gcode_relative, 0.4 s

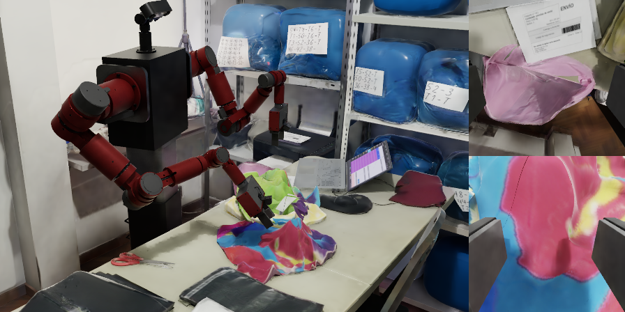R 501 -119 103, 57 13 -81, 21 -98 -1, 56. L 377 434 202, 0 1 -100, 1 -100 -1, 78. Camera 941 -1677 920, -32 88 -34, 94 34 0

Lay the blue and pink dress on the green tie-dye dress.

T1 G91 G1 X2.0 Y-2.4 Z-41.6 A0.1 B0.3 C-0.5 S40.6
T2 G91 G1 X0.0 Y0.0 Z0.0 A0.0 B0.0 C0.0 S77.1
